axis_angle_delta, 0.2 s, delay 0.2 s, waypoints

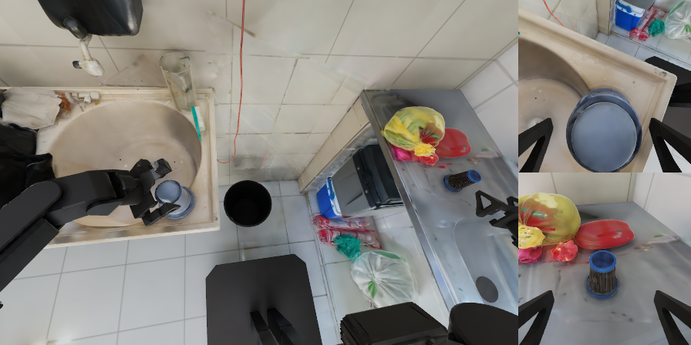R 261 -654 120, 90 -27 -35, -28 -96 2, 99. L 379 300 93, 24 -52 -82, -91 -41 -1, 97. Camera 184 153 623, 39 -17 -90, -13 -98 12

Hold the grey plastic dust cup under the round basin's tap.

right position: 0.0 0.6 0.3; rotation: 0.31 -0.90 0.31 0.6; gripper: 10.0
left position: 0.0 0.0 0.0; rotation: -0.81 0.28 -0.52 0.3; gripper: 5.7
